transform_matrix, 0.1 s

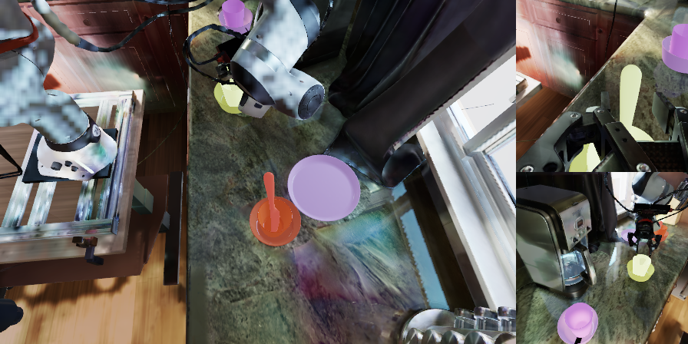R 430 136 141, -46 80 -39, 86 50 0, 46. Camera 463 -475 676, 3 45 -89, 100 -7 0
matrix: -0.195 0.864 -0.465 0.430 0.334 0.504 0.797 0.136 0.922 0.000 -0.386 0.141; gripper: 0.046

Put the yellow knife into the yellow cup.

matrix: -0.177 0.868 -0.464 0.445 0.328 0.497 0.803 0.105 0.928 -0.010 -0.373 0.160; gripper: 0.086
